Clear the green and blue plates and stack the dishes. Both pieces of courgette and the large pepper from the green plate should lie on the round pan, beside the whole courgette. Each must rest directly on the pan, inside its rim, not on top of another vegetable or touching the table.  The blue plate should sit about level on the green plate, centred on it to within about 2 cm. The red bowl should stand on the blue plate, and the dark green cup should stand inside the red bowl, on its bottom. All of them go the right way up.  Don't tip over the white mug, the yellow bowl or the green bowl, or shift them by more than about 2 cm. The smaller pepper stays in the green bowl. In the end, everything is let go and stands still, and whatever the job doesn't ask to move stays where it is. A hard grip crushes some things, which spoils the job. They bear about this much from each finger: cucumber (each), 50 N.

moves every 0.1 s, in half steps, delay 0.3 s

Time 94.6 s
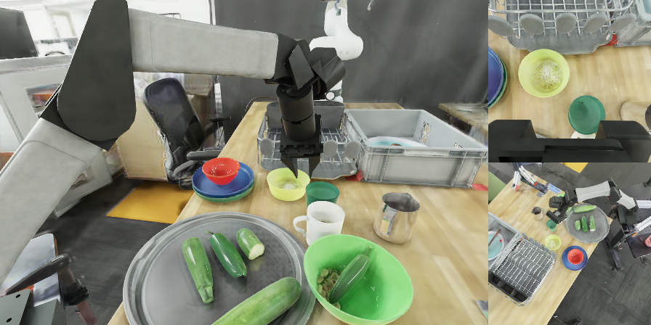C527 R529568364525586544594489469026

hold
hold
hold
hold
R508512512501500498504
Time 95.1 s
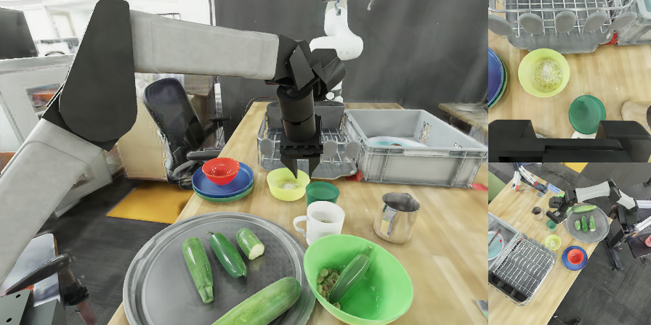C527 R528569364525586544594489468026

R513528527
R518542537
R518548537
R509532532
R505524530
R505518530
R506520528
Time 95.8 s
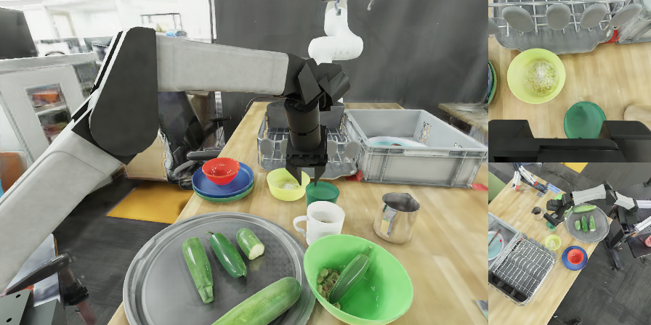C527 R532576366524587543594490467029

R499522523
R496522520
R495520517
R494520515
R491528512
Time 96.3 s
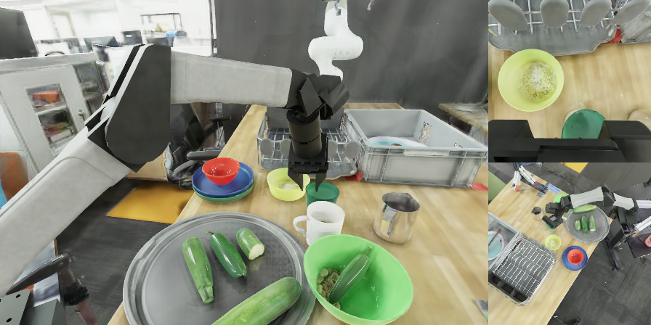C527 R534581368525586544594489467029

R488536508
R484536507496496505500
R481536503495496507500
R481532503495496507500
R481526505496496505500
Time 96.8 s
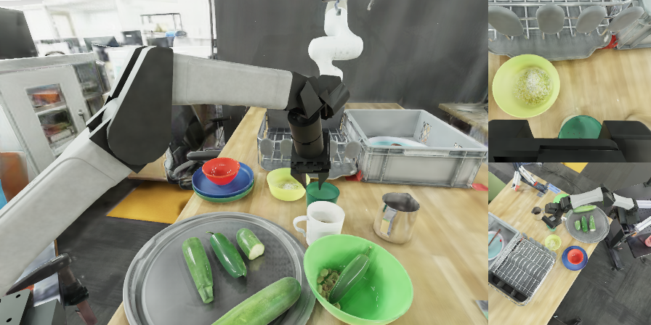C527 R536581370528584546593487466029

R483520506496496505500
R483520506496496505500
R483518506497496503500
R485516505
R490510503
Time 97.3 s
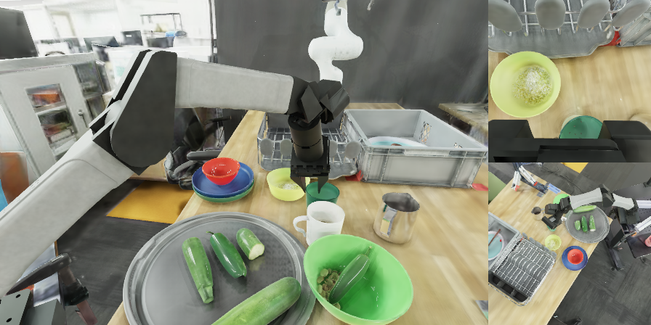C527 R536583370527585545593488467029

R502496501
R506490500
R505492498
R505492498
R505492498
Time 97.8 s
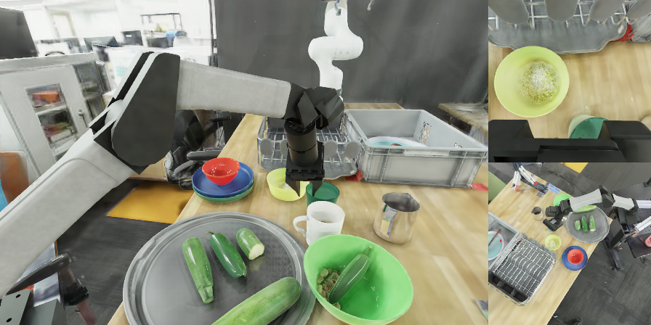C527 R533586371524587544594490468029

R503492497
R503492499
R503494499
R503494499
R503494499
R503494499
R503494499
R503494499
R503494499
R503494499
R503494499
R503494499
R503494499500500500471
R502494501500500500471
R502494501500500500485
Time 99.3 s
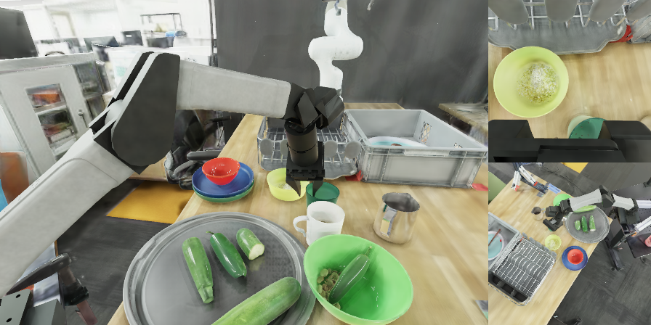C527 R533586371525586544594489469029

R504494501
R504494501
R505494504
R505484504503500497496
R505478504504500495496
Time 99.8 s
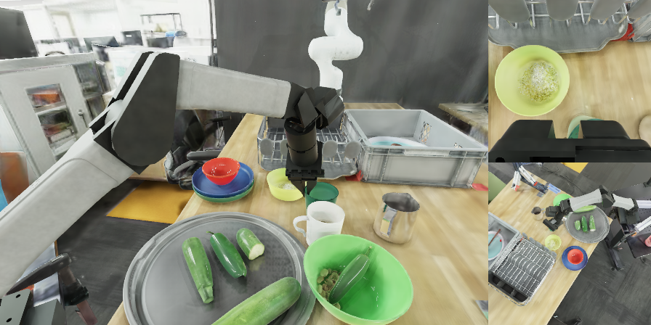C527 R533586370524587543594490469004

R503472503504500495496
R501462503504500495496
R503446503506500491496
R503428503508500490496
R504406501510500487496
R502390501510500485496
R499414502509500488496
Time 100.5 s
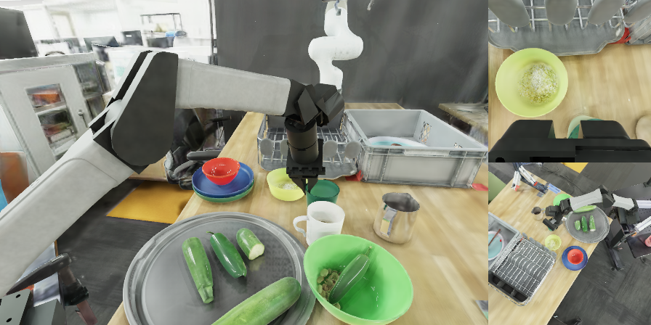C527 R533585371525586544594489469004

R497442501506500491496
R497470501
R496484499
R497486497
R497486497
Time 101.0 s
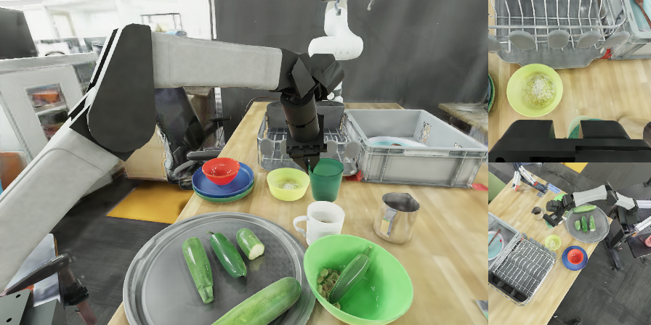C527 R534571371531582548593484468004

R497486497
R496490499
R496496499
R496506499
R499512497
R499510497
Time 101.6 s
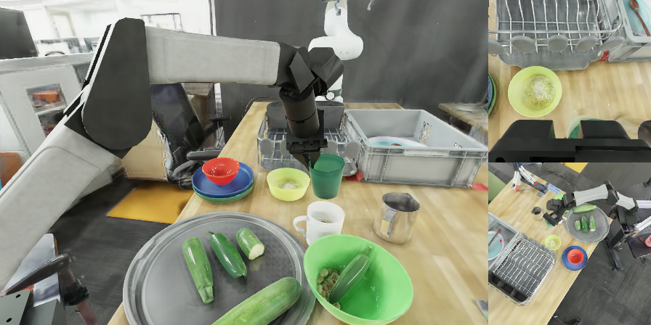C527 R534568371532581549593483468004

R500506500
R500506500
R500506500
R500506500
R500506500
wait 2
R479492515
R456484530499500502496
R436472543
R423454560502498501496
